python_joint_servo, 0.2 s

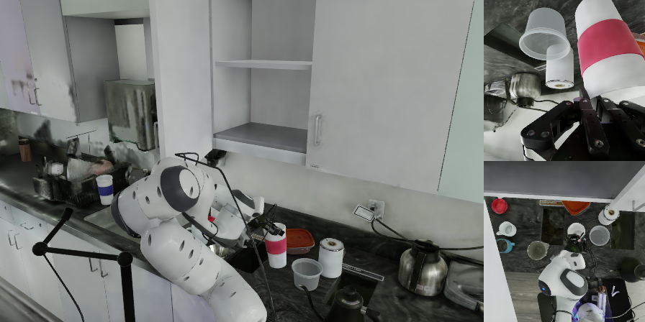R joints -42 -38 50 -159 -43 158 94, 472 -34 206, 51 -60 -61, 76 65 0, 10. Camera -708 -267 887, 90 30 -31, 31 -95 0
arm.servo_j([-0.732, -0.668, 0.881, -2.774, -0.750, 2.756, 1.645])
arm.gripper.move(0.010)

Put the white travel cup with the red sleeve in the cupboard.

arm.servo_j([-0.614, -0.701, 0.755, -2.785, -0.701, 2.740, 1.527])
arm.gripper.move(0.000)
